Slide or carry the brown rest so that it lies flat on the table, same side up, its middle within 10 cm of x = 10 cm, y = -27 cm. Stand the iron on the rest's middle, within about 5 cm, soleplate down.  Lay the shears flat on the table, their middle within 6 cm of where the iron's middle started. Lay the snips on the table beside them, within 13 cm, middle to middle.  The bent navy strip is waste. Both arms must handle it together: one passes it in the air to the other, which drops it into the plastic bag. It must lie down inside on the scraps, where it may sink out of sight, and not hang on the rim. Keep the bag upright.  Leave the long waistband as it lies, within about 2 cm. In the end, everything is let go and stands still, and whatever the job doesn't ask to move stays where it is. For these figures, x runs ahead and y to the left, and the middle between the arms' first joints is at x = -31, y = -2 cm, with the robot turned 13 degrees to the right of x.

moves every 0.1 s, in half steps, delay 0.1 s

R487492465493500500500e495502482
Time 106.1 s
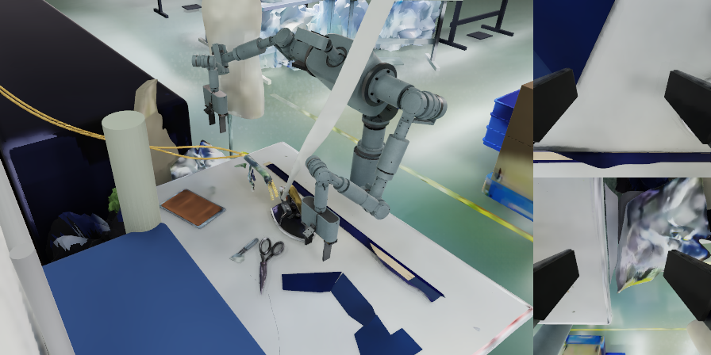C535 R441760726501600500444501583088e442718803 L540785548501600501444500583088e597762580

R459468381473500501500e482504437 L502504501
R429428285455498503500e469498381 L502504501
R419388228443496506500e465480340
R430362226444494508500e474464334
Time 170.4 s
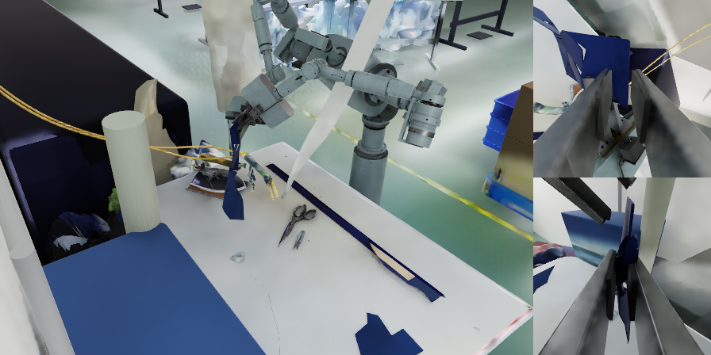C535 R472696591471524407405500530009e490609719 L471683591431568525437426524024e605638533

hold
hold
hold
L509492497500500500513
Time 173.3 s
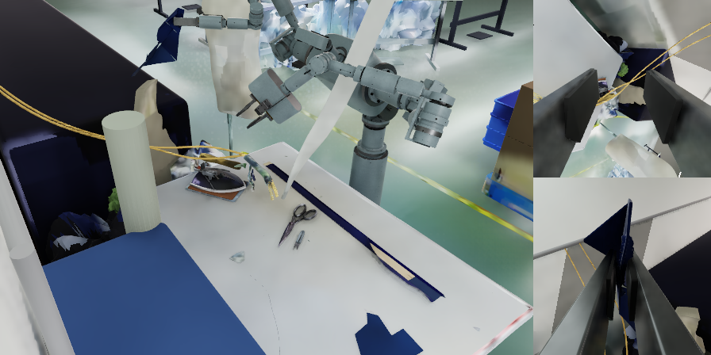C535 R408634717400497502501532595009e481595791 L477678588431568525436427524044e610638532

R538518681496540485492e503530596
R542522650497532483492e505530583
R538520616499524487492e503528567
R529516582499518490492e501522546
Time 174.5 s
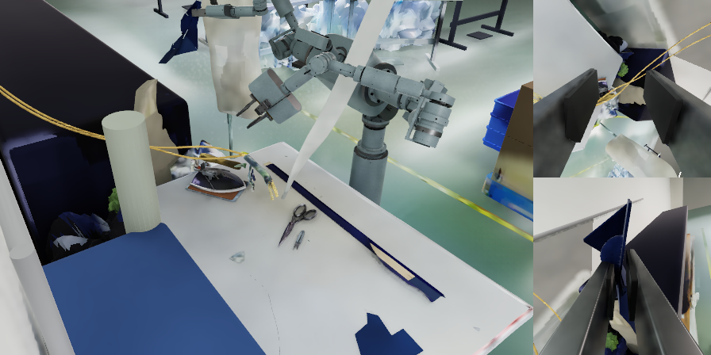C535 R419640763407512536538531587009e482603816 L477678588431568525436427524044e610638532

R495508497501500498492e495500497
R482532483500498493492e480504487
R466568468501496484492e460510473
R454604457501496477492e442518461
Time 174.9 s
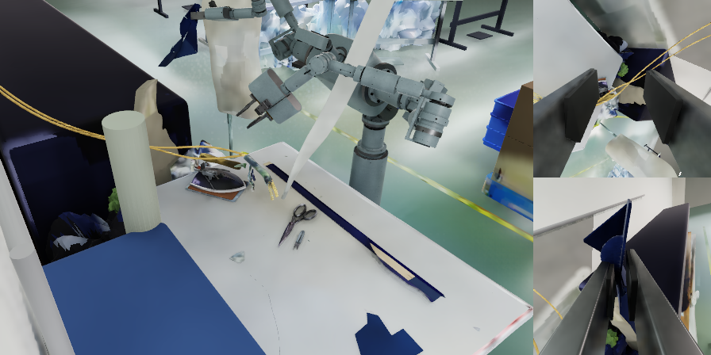C535 R417645760407515534537530588009e478604814 L477678588431568525436427524044e610638532

R450638452500496471492e427530451
R451670451499496466492e415542444
R458698455499496461492e410556440
R471720464502498458492e407570438
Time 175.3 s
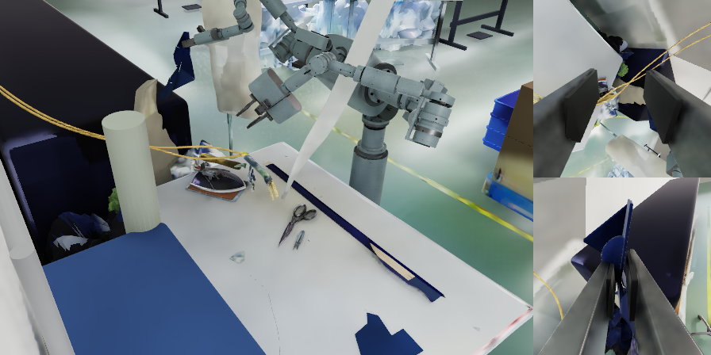C535 R407675749412536531540522589009e463611803 L477678588431568525436427524044e610638532

R489738473503502456492e406584435
R511746488501504455492e411596439
R532748502500506457492e422606448
R551738517502508458492e431610452
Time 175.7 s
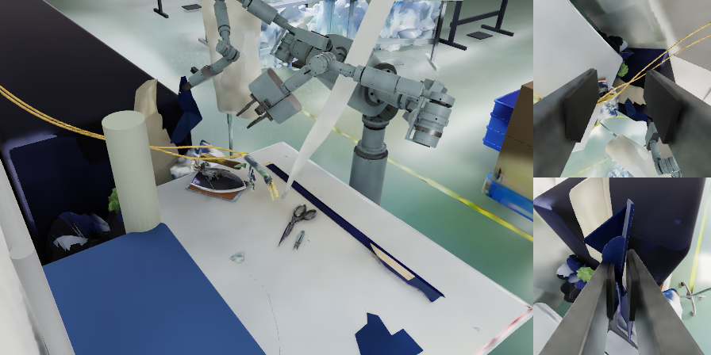C535 R406725744428562531546509589009e445629791 L477678588431568525436427524044e610638532

R568722528504508462492e443612460
R577696537503510466492e454608467
R579668540504510469492e468596476
R570632539504508476492e478580483
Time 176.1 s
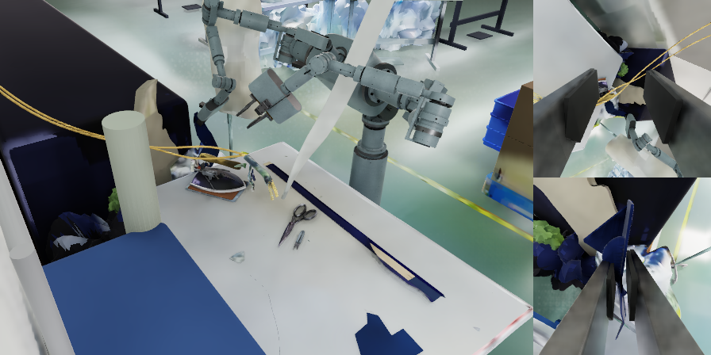C535 R419769749449578536552495585009e434650783 L477678588431568525436427524044e610638532

R556596532502506482492e486560488
R536556522502504489492e492536494
R513520509e497516498
R504504501
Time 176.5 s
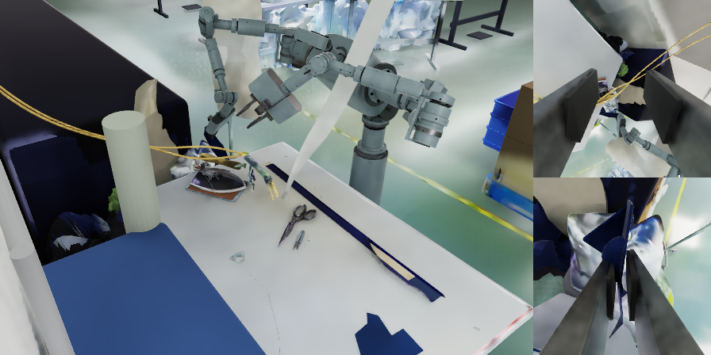C535 R429786755460583538554488583009e431661781 L477678588431568525436427524044e610638532

hold
hold
hold
hold
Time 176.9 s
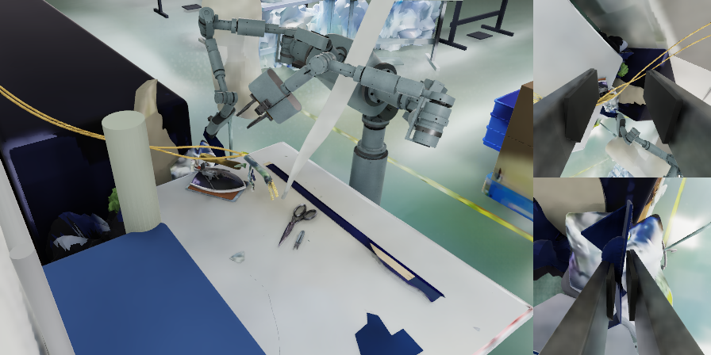C535 R429786755460583539554488583009e431662781 L477678588431568525436427524044e610638532

R500500500500500500536
R500500500500500500536
R500500500500500500523
hold
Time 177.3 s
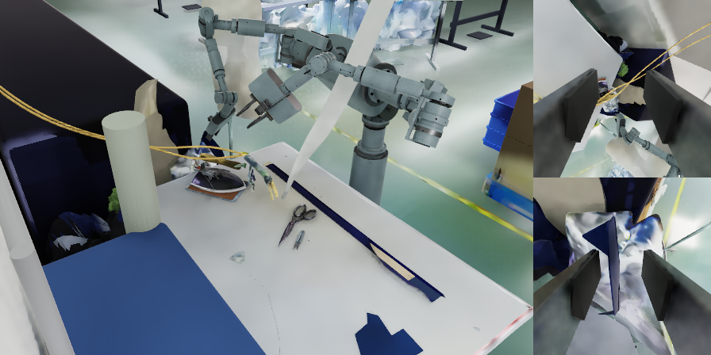C535 R429786755460583539554488583043e431662781 L477678588431568525436427524044e610638532

hold
hold
hold
R500488500500500500518
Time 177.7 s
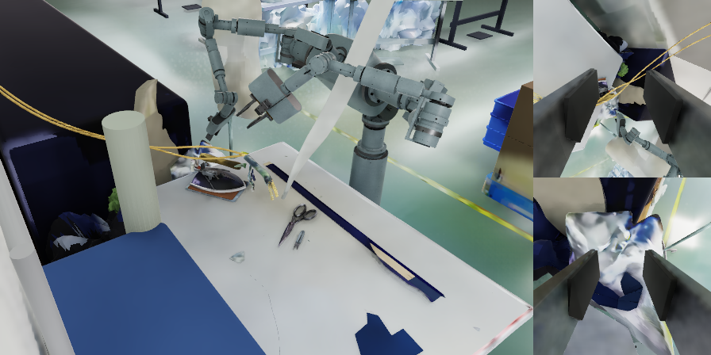C535 R429786755460583539554488583044e431661781 L477678588431568525436427524044e610638532

R500476500500500500518
R498470499500500500505
R498470499
R498472499
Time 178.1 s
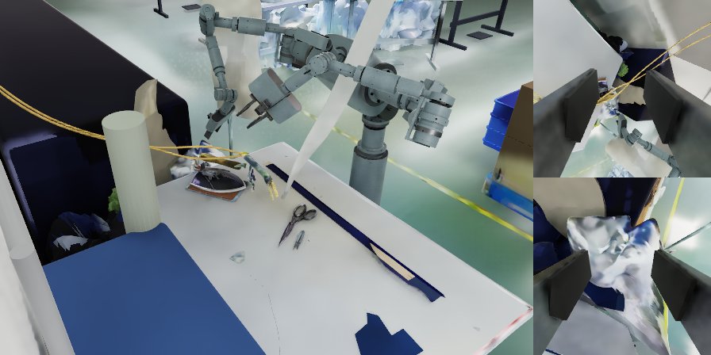C535 R429782755460583539555487583062e432659782 L477678588431568525436427524044e610638532

R498472499
R498470499
R498470499
R498482499
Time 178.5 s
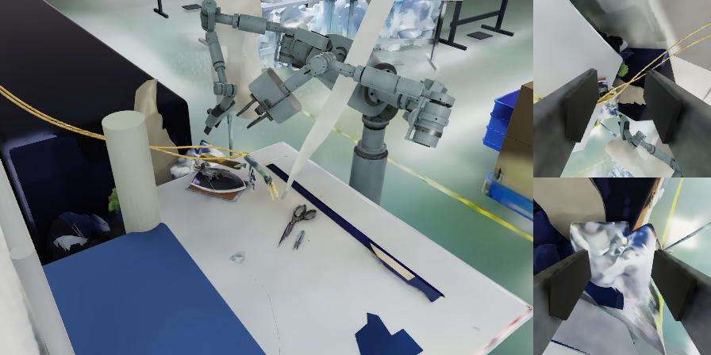C535 R429776755460583539555487583062e433655785 L477678588431568525436427524044e610638532

R498494499
hold
hold
hold
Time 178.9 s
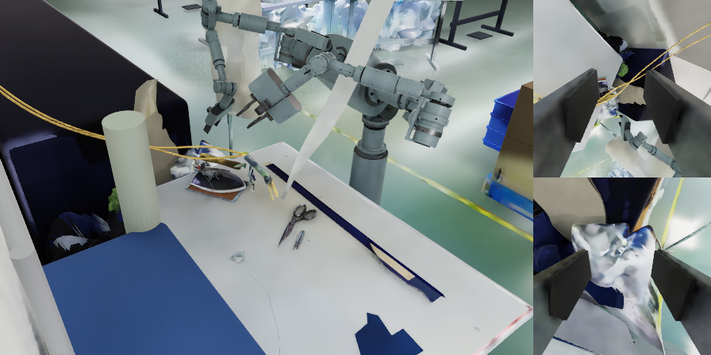C535 R429775755460583539555487583062e433654785 L477678588431568525436427524044e610638532

hold
hold
hold
hold
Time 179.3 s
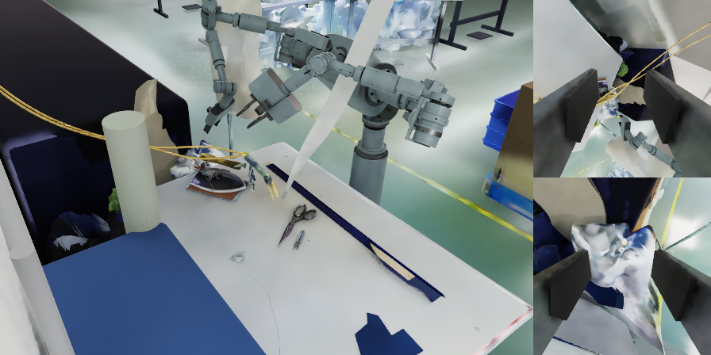C535 R429775755460583539555487583062e433654785 L477678588431568525436427524044e610638532

hold
hold
hold
hold
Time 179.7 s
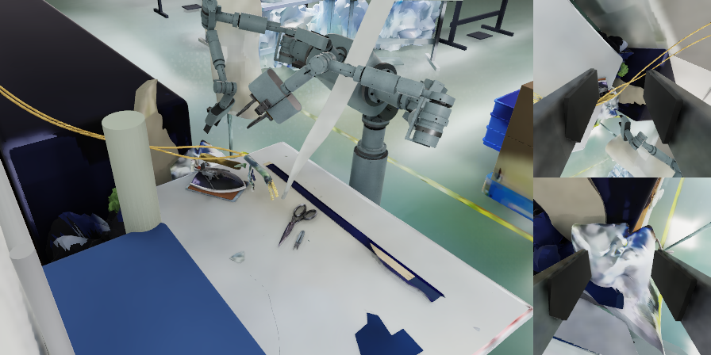C535 R429775755460583539555487583062e433654785 L477678588431568525436427524044e610638532

hold
hold
hold
hold
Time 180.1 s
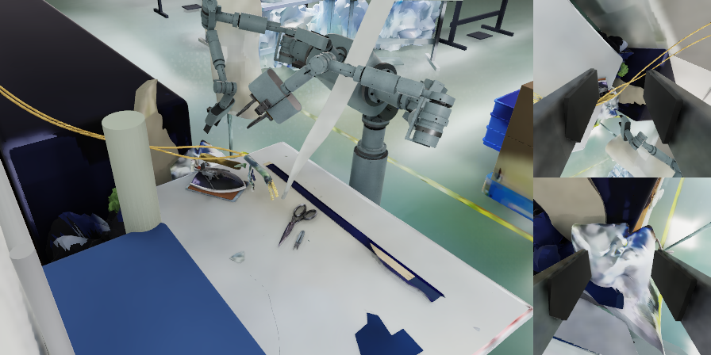C535 R429775755460583539555487583062e433654785 L477678588431568525436427524044e610638532

done
